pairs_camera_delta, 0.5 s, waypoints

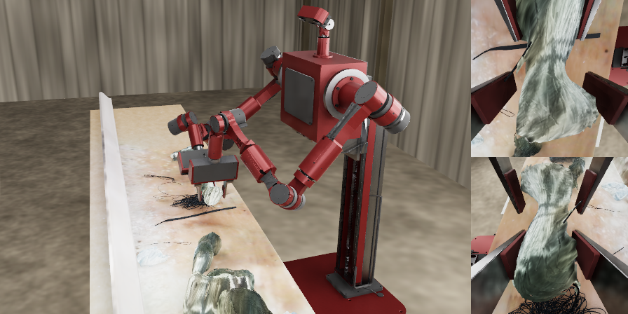R -102 112 1866, 22 90 -38, -95 11 -30, 51. L -82 132 1811, -8 82 56, 95 -10 29, 79. Camera 855, 0 -94 -34

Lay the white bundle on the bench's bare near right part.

R: position x=+0 y=+0 z=+0 rotation rx=-0.1 ry=-0.1 rz=-0.1 grip=-42 | L: position x=+10 y=-85 z=-65 rotation rx=-0.2 ry=-0.5 rz=+0.0 grip=-19
